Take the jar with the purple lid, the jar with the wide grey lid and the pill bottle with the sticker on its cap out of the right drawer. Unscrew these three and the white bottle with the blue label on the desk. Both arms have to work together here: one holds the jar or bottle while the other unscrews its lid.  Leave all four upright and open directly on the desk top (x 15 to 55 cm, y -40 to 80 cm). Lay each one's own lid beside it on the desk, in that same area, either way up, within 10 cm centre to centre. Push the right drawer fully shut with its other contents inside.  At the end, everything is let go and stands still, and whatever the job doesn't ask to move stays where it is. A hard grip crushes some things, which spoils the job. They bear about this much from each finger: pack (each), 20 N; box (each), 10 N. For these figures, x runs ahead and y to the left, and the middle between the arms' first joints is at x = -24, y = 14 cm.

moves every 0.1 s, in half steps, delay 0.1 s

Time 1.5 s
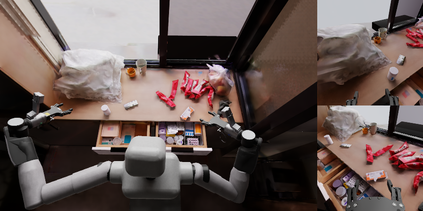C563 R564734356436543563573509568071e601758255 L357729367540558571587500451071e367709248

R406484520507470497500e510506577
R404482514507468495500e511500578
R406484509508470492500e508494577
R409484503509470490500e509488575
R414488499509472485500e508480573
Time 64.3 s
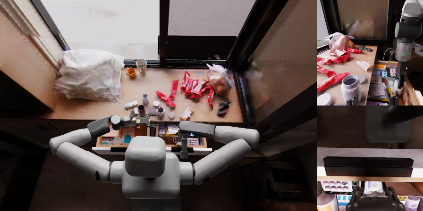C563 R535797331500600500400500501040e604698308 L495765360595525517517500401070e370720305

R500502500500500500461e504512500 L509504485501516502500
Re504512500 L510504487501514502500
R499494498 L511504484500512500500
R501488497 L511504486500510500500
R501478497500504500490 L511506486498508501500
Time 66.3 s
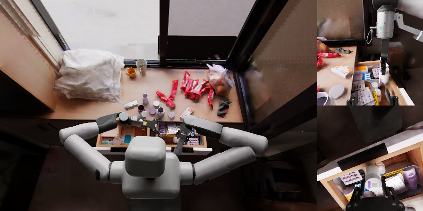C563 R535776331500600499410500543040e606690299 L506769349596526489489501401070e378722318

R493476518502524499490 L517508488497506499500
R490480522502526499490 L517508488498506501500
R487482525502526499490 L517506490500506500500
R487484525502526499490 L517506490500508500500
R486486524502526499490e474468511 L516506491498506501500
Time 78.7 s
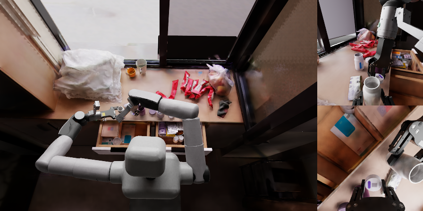C563 R451775378483598514432478570040e533688337 L433769379591526532533501406043e363718284

R502528499 L501526502
R501526497e506530513 L502522499
R498516496e507526510 L502512499
R497508493 L504506498
R498500496498500501514 L504502498500500500515
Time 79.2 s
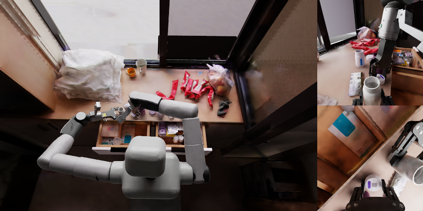C563 R452780378483598514431479570040e534692339 L433773380591526532533501406043e364719287

R499500498498502501509 L504502498500500500515
R497488499500502500508 L503502497500502500513
R499476498 L503504497
R497468499e509496500 L503502497
R498468496e511498500 L502502499
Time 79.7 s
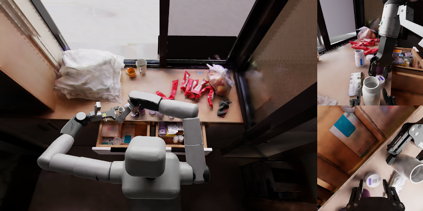C563 R452777378484598514432479570048e534691339 L433773380591526532533501406056e364719287

R498472490 L492494497
R500474485 L484486494
R498476481 L476478495
R498478477 L474476496
R500478476 L476476495
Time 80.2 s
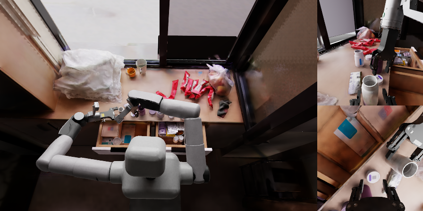C563 R452771375484598514432479570048e536689338 L431772378591526531532500405056e363719285

R498478477 L476476495
R499478478 L475476498
R498478477 L475476498
R500478476498500501460 L474476496
R500478476498498501460 L476476495
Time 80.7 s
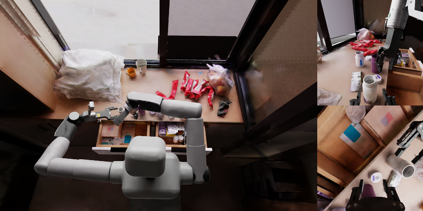C563 R451766369484598513432479570042e537686337 L425767376591526531532500405056e363718281

R501486487501500502464 L485482500
R500492496501500502484 L493490503
L496494502
L496496502
L496496502
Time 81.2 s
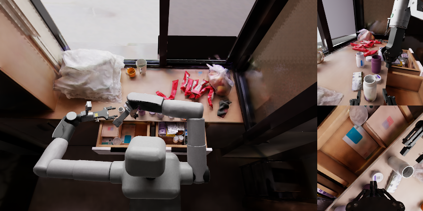C563 R452764367483598513432479570000e539685336 L423765375591526532533500406056e363718279

L499496503
L499496503
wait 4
R509504500501498497500e504498498
R539512500499494494500e521492497
R583526500497488488500e548486494
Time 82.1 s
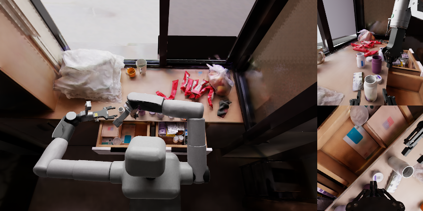C563 R453764366483598513430479569000e541684336 L423764376591526532533501406056e363718279

R627538496493482484500e572482490
R661546479488478479500e590480482
R684552456482476479500e603480472
R694554425472474482500e614484461
R691550394466472487500e617490453
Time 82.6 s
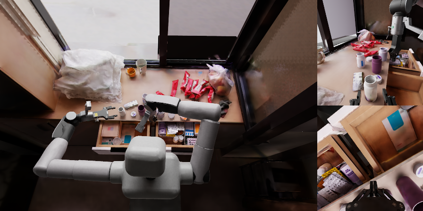C563 R488775359497600499416498554000e560680331 L423764376591526532533501406056e363718279

R675542366460472494500e615498445
R650532344458474499500e609504439
R620522336459474507500e597512437
R587510341460476513500e584516439
R561502361464480514500e567520449
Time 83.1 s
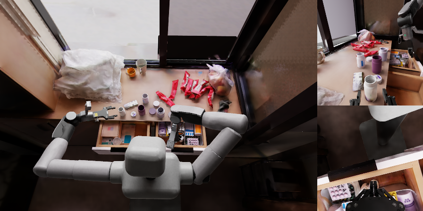C563 R525783323502593464405513527000e585680318 L423764376591526532533501406056e363718279

R538498393475484513500e548518461
R519498435486490508500e528510474
R508498473495496502500e510504489
R504500494
hold
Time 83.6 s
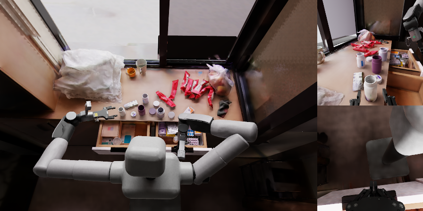C563 R532783304500587450402509516000e595684311 L423764376591526532533501406056e363718279

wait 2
R501512502
R500524504
R500530504e507532516
R501530502e509538516
R497524508
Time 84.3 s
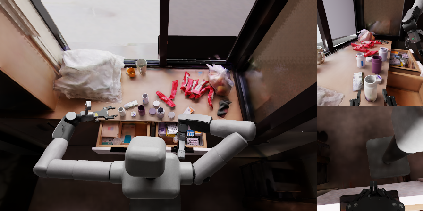C563 R533787305501587450402509515000e595687314 L423764376591526532533501406056e363718279

R498520514
R500514524
R501506526e501516508
R500502530504500500500e505514502
R498504536510500502500
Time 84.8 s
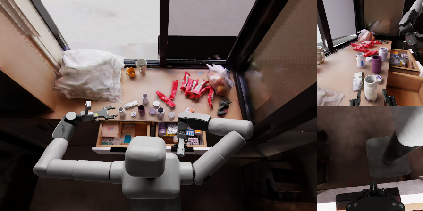C563 R533790309500586450402509515000e595691316 L423764376591526532533501406056e363718279

R498502534512500501500
R499502533511500500500
R500500535511500500500
R499500538511498500500
R499500538511498500500
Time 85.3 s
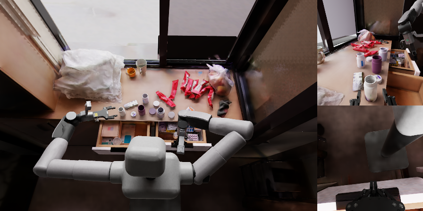C563 R533791316500590456401507515000e595691316 L423764376591526532533501406056e363718279

R498500536512498501500
R498500536512498501500
R498500536511500500500
R498500536511500500500
R498500536511498500500
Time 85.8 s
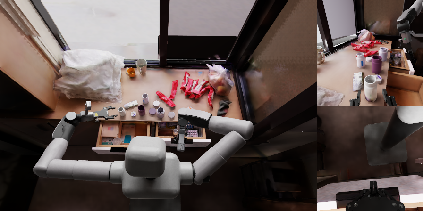C563 R533791324501593464401506514000e595690316 L423764376591526532533501406056e363718279

R498500536512498501500
R498498536512498501500
R498498536511500500500
R498498536511500500500
R499500538512498501500
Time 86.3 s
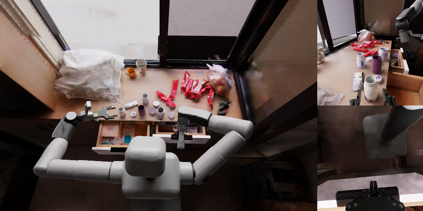C563 R533791331501596471401505513000e594690317 L423764376591526532533501406056e363718279

R498500536512498501500
R498498536511500500500
R498498536509500500500
R499498538511498500500
R498500536511498500500
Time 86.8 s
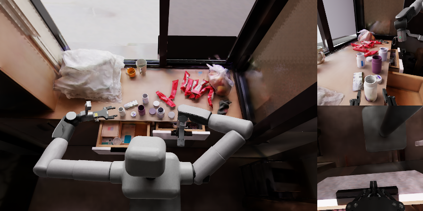C563 R533791339501598479401504512000e594690317 L423764376591526532533501406056e363718279

R497500532511498500500
R498500534512500501500
R498500534510500502500
R498500534510500502500
R498500536511498500500
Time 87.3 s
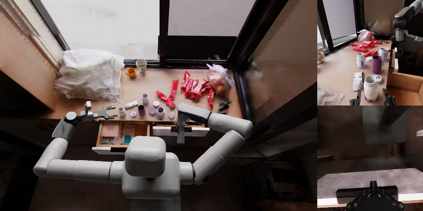C563 R533791346501599487401502511000e593690317 L423764376591526532533501406056e363718279

R498498534511498500500
R498498534509500500500
R498500534509500500500
R498500536511498500500
R498500534512498501500e503510503
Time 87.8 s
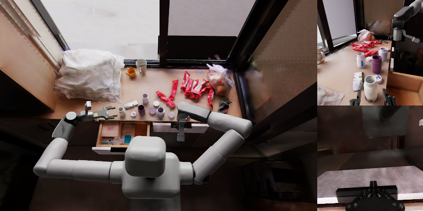C563 R533791354501600495401501510000e593690318 L423764376591526532533501406056e363718279

R498500534512498501500e503512503
R499498533510500502500
R499498531509500500500
R499498531509500500500
R498500529509500500500
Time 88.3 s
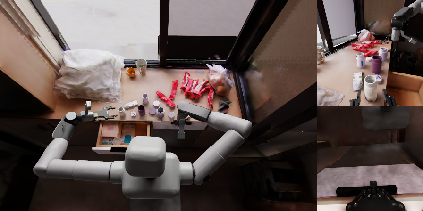C563 R533791361500600502400500508000e593691319 L423764376591526532533501406056e363718279

R498500529509500500500
R498496514
R497494499
R497488488
R498486481
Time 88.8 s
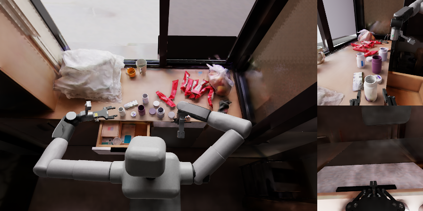C563 R533790363500600507400500508000e593691318 L423764376591526532533501406056e363718279

R499480483500500500540
R498476486500500500540
R498472490501500502540
R498472490501500502540
R499472492502500499529
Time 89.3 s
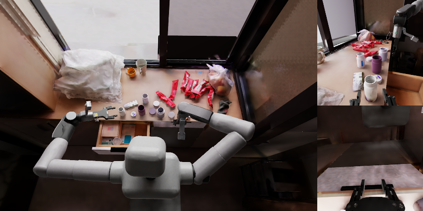C563 R533785359500600506400500508048e595689315 L423764376591526532533501406056e363718279

R499472492502498499516
R499472492
R498472490
R498482495
R498492501e496488495
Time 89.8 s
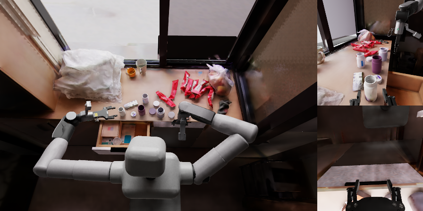C563 R533779357501600507400500508070e596687312 L423764376591526532533501406056e363718279

Re495490498
hold
hold
hold
hold
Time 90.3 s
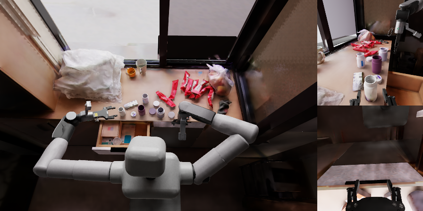C563 R533778357501600507400500508070e596686312 L423764376591526532533501406056e363718279

hold
hold
hold
hold
hold
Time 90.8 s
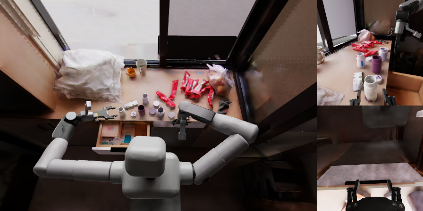C563 R533778357500600507400500508070e596686312 L423764376591526532533501406056e363718279

hold
hold
hold
hold
hold
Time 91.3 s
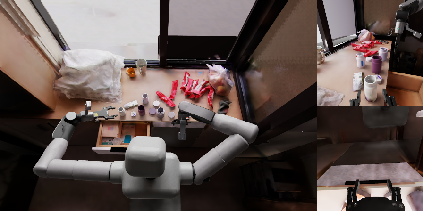C563 R533778357500600507400500508070e596686312 L423764376591526532533501406056e363718279

done
